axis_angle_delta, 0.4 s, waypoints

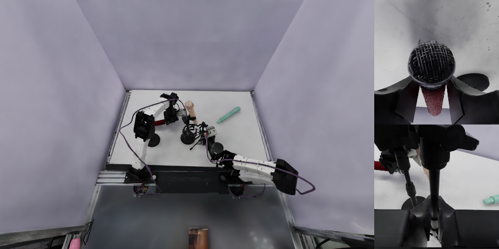R 241 -86 212, 93 36 -2, 36 -93 4, 10. L 404 159 62, -1 -2 -100, -97 -23 2, 39. Camera -168 -9 978, 51 2 -86, 1 -100 -1

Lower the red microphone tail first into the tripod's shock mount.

right position: -0.2 -0.4 -0.9; rotation: 0.70 0.18 -0.69 1.0; gripper: 0.0
left position: 0.0 0.0 0.0; gripper: 0.0
